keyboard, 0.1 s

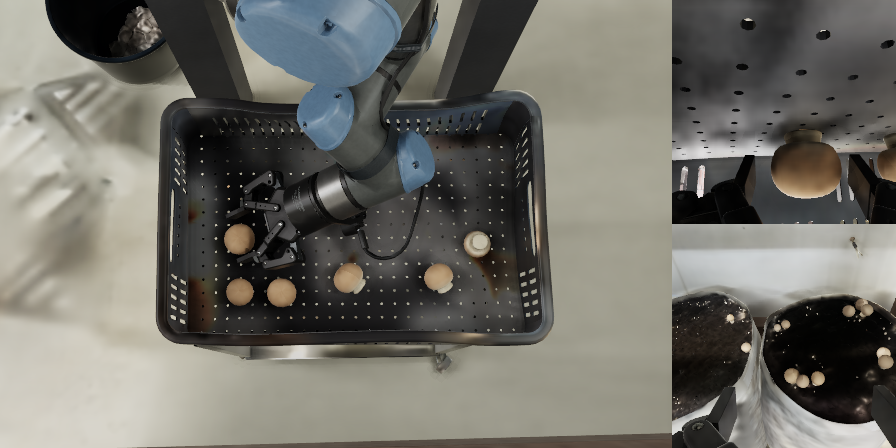R 298 520 1004, -4 54 84, 100 1 4, 88. L -160 1215 209, -81 54 -25, 27 -4 -96, 64. Camera 1892, -1 98 19, 100 1 0

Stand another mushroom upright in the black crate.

L> r7 l1
